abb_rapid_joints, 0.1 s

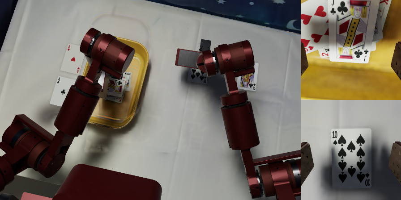R joints 157 -103 -112 -53 3 90 22, 533 -95 63, 35 2 -94, 6 -100 0, 65. L joints 31 116 95 63 -165 113 68, 415 153 76, 0 0 -100, -100 -10 0, 70. Camera 129 -41 1208, 22 5 -97, 22 -98 0
T_ROB_R: MoveAbsJ [157.5,-103.4,-112.0,-52.8,3.4,90.3,22.5], vmax, fine, tool0;
T_ROB_R: g_MoveTo 64.6;
T_ROB_L: MoveAbsJ [31.4,115.5,94.7,63.0,-165.4,113.2,68.3], vmax, fine, tool0;
T_ROB_L: g_MoveTo 70.4;

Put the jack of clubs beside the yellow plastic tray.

T_ROB_R: g_MoveTo 63.5;
T_ROB_L: MoveAbsJ [32.9,115.2,95.2,59.4,-165.9,108.6,71.2], vmax, fine, tool0;
T_ROB_L: g_MoveTo 70.7;
